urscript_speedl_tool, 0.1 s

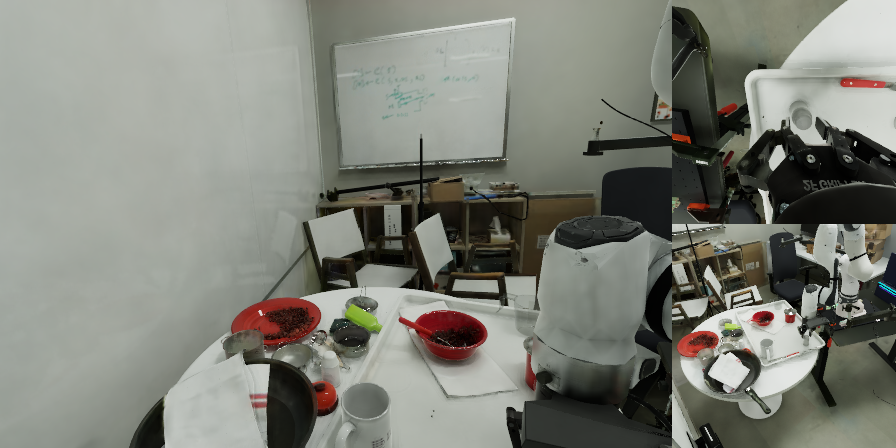R 256 438 313, 1 100 0, -90 1 44, 45. Camera 512, -2 24 97, 100 7 0

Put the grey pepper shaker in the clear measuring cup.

speedl(in_tool([0.000, 0.000, 0.000, 0.00, 0.00, 0.00]), a=5)
rq_move(138)
